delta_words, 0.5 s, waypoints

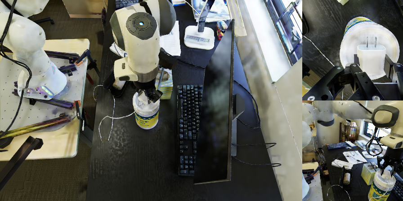R -20 651 346, 0 100 -1, 79 -1 -61, 42. Camera 880, 0 89 45, 100 0 0

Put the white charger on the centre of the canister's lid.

R right 0 tipaway 0 open 40
